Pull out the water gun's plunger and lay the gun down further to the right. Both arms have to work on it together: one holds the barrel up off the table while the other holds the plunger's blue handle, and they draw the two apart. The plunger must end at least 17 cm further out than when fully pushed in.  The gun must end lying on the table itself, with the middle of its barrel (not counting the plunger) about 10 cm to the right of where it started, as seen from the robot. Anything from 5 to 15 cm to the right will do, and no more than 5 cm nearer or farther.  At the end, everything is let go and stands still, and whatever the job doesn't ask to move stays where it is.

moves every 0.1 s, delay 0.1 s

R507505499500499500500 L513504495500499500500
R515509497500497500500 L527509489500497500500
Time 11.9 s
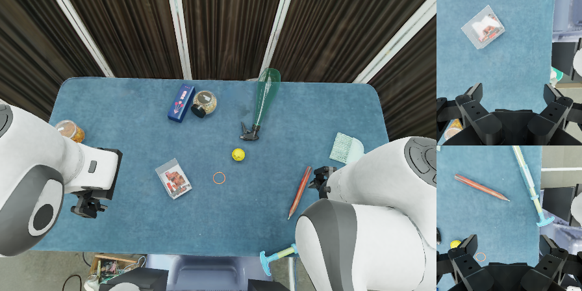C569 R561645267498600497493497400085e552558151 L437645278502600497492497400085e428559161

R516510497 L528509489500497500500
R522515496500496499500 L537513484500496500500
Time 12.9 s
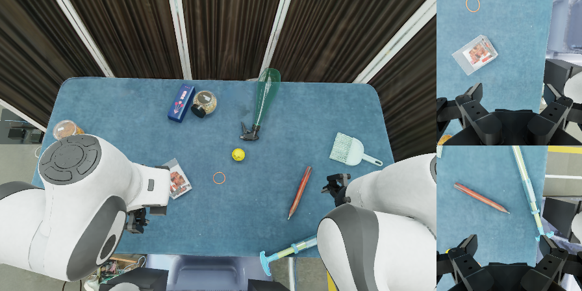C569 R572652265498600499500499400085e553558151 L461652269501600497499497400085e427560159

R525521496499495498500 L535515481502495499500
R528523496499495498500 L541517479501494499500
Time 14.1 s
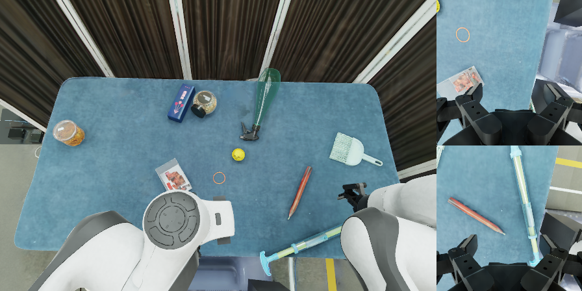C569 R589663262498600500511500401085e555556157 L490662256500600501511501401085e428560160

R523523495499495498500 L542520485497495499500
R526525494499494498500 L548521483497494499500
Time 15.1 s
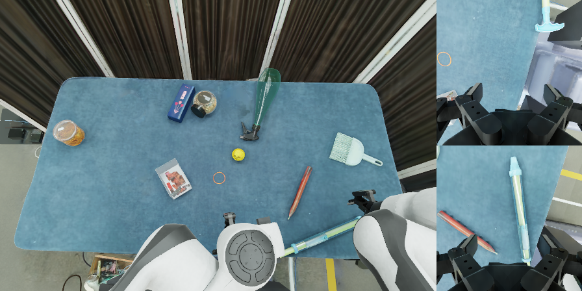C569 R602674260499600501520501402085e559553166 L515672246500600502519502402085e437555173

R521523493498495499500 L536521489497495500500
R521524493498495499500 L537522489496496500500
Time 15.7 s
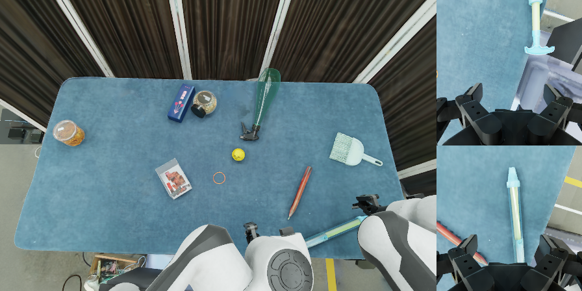C569 R609681259499600502525502403085e562552173 L530679240500600504525504403085e445553186

R520526495498495498500 L540526486495495499500
R521527495498495499500 L542527485496494499500
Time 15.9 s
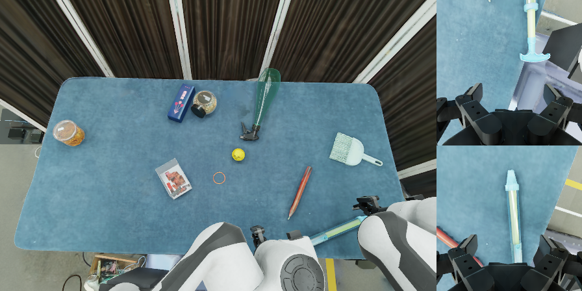C569 R611684258499600502527502404085e563552176 L534682239499600504526504404085e447553192

R518524495497496499500 L538524485494495498500
R515523497497496500500 L535524484492496498500
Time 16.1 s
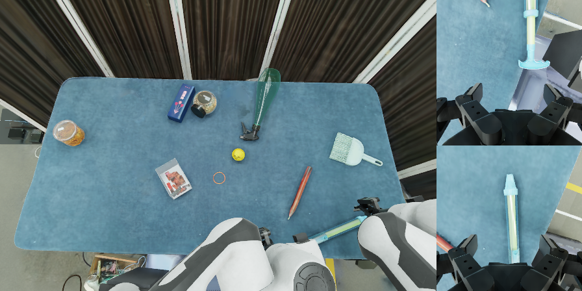C569 R614687258500600502529502404085e564552179 L538684238498600506528506404085e449553201

R512521500498496500500 L529523487493496498500
R509519501499497500500 L525522488495496499500
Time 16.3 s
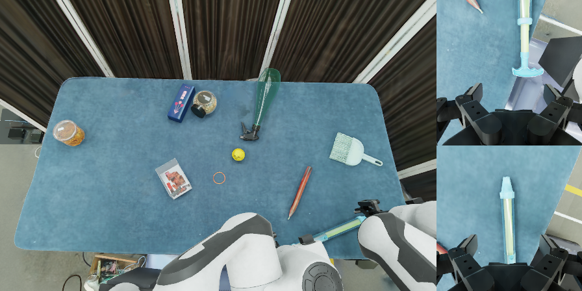C569 R615689257500600501531501405085e565551182 L543687236499600504530504405085e451554209

R507518502 L522521488496497499500
R505515502 L517516489496498499500
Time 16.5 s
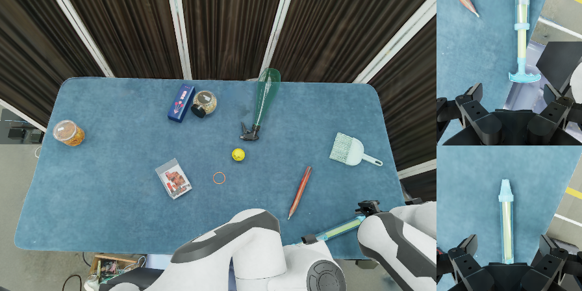C569 R617691256501600501532501405085e566551184 L545689235500600503531503405085e453556215

R503513502499498501500 L514515491497498499500
R503512503 L512514493497498500500
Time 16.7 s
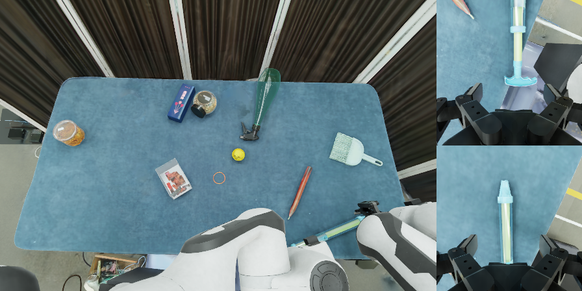C569 R617692256501600501532501405085e566552186 L547691234500600502532502405085e455557219

R502512503 L511515494
R503513503 L511515494
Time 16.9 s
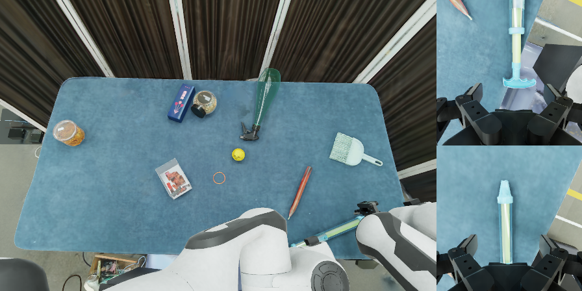C569 R617693256501600501533501406085e566552187 L548692234500600502532502405085e456558220

R503512502 L510514494
R502512502 L508515495
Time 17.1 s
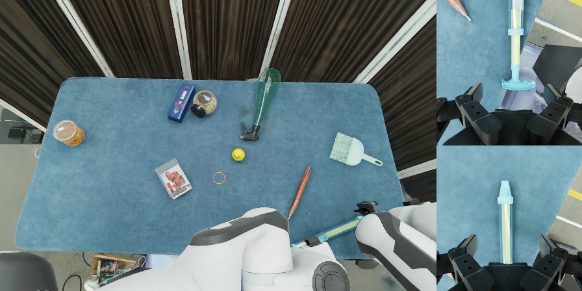C569 R618694256501600501533501406085e567552188 L549693234500600502533502405085e456559221

R502512502499498500500 L507515495498498500500
R502510503 L507513496
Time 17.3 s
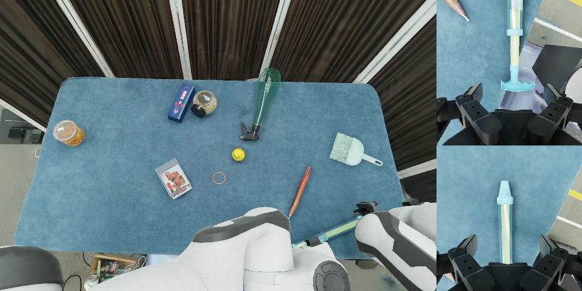C569 R618694256501600501533501406085e567552189 L549694233499600501533502406085e457559222

R501509502 L507511495
R501508502 L507508495
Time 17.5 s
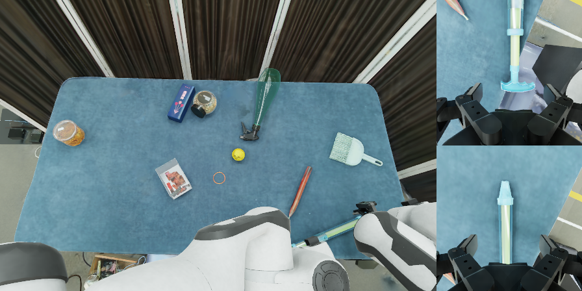C569 R618695256501600501534500406085e567552190 L549695233499600501533502406085e458560223

R501507502 L506507496
R501507502 L506507496
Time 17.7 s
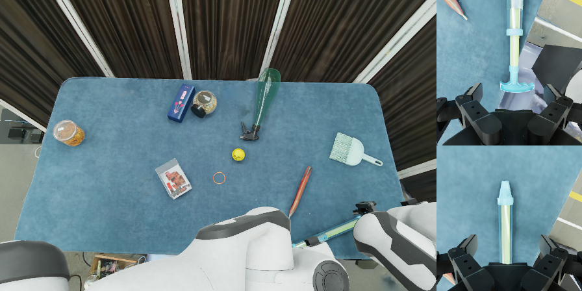C569 R618695256501600501534500406085e567552190 L549695233499600501533501406085e458560223

R502506502 L506507496
R502505501 L505507496
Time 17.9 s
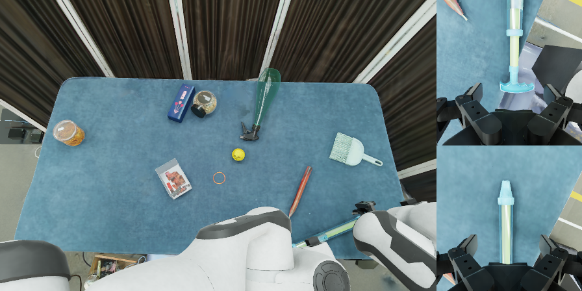C569 R618696257501600501535501406085e567552191 L550695233499600501534501406085e458560224

R502503501 L504506497
L502503499
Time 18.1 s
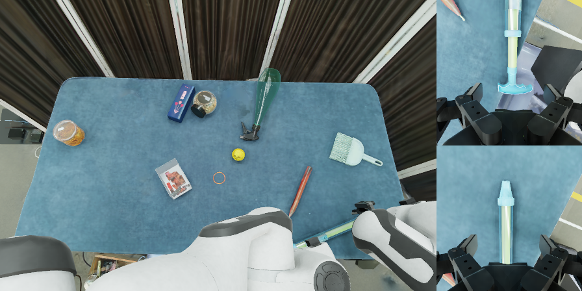C569 R618697257501600500535500406085e568552193 L550696232499600501534501406085e459561225

hold
hold
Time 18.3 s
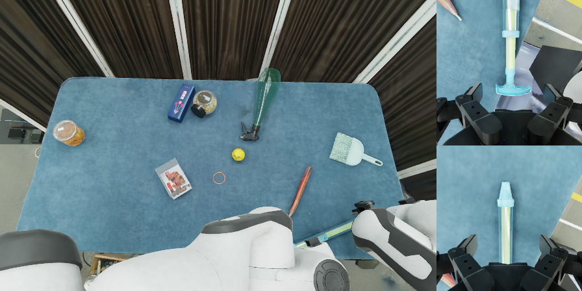C569 R618697257501600500535499406085e568552194 L551697232499600499534500406085e459562226

R499498500 L500498501
R498498499 L499498501
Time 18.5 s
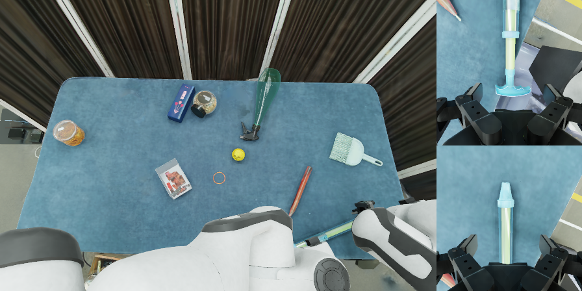C569 R619697257501600500535499406085e568552194 L551697232500600499534499406085e460562226

R498498499 L499498501
R498498499 L498498501
R498498499 L498498501
R498498499 L498498501
R498498499 L498498501
R498498499 L498498501
R496506500500500501491 L496506501501500500487
R495514501500501501491 L493514502501500500487
